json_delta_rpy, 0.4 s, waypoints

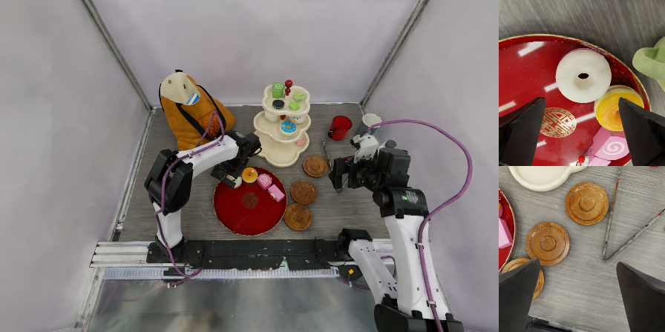R 217 -283 220, 77 20 -61, 25 -97 0, 82. L 285 96 73, 16 33 -93, 91 -42 1, 81. Camera -116 16 854, 50 2 -87, -1 -100 -2

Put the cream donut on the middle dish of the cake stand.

{"right": {"position": {"x": 0.2, "y": 0.1, "z": 0.2}, "rotation": {"roll": 0.0, "pitch": 0.1, "yaw": 0.0}, "grip": 0.96}, "left": {"position": {"x": 1.4, "y": 3.3, "z": -27.9}, "rotation": {"roll": 0.1, "pitch": 0.4, "yaw": -1.1}, "grip": 0.99}}
